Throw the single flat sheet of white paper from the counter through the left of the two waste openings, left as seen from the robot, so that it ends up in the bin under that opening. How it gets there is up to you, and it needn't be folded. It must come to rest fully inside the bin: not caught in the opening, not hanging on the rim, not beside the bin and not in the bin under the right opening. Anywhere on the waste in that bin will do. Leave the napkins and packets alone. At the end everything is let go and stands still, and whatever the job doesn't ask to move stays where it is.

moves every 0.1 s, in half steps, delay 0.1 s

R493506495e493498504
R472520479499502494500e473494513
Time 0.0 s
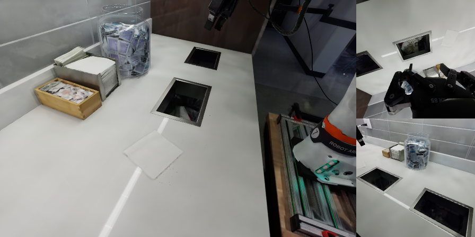C541 R531538396470595497450482415088e653452339

R441542453499504489500e440488525
R404570421499508482500e400484534
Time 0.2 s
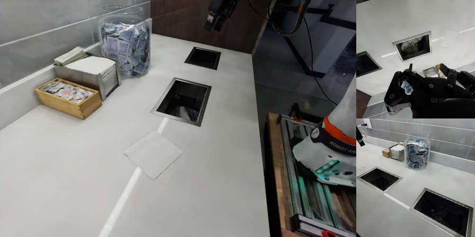C541 R530539394471596496450481415088e652451340

R373596390501510477500e359486539
R355624362503510473500e322492535
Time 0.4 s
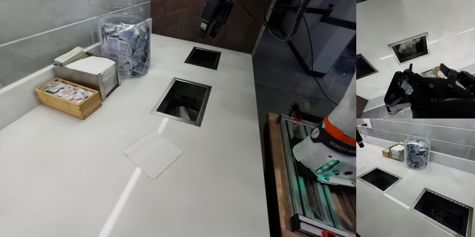C541 R525544387475597495448482416088e647451342

R351646334504510470500e299504522
R361664312507510471500e287520506
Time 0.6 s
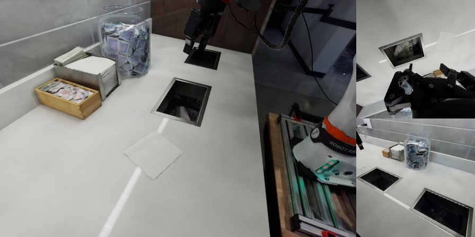C541 R516552375481598495446486417088e636450344

R397620368505508481500e339522500
R414622360504508484500e349534489
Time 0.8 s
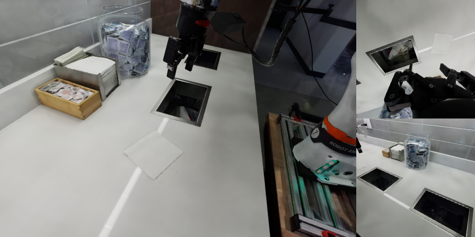C541 R507564360489599497444491418088e623450344

R432620359504510484500e362542480
R445622347505510485500e371548467
